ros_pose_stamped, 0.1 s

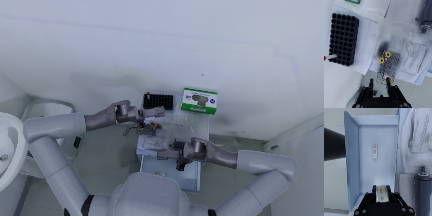R 228 -109 52, -10 18 -98, 99 2 -10, 23. L 425 99 115, 22 -18 -96, -95 -28 -16, 29. Camera 55 -23 1147, 41 3 -91, 11 -99 2
right_pose: {position: {x: 0.2283, y: -0.1095, z: 0.0517}, orientation: {x: -0.701, y: -0.706, z: -0.026, w: 0.099}}
right_gripper: {position: 0.0235}
left_pose: {position: {x: 0.4249, y: 0.0994, z: 0.1153}, orientation: {x: 0.788, y: -0.599, z: 0.145, w: 0.006}}
left_gripper: {position: 0.0293}

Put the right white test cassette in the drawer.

right_pose: {position: {x: 0.2036, y: -0.1002, z: 0.0244}, orientation: {x: -0.705, y: -0.702, z: -0.026, w: 0.100}}
right_gripper: {position: 0.0113}
left_pose: {position: {x: 0.4152, y: 0.0987, z: 0.1174}, orientation: {x: 0.786, y: -0.601, z: 0.148, w: 0.004}}
left_gripper: {position: 0.0301}
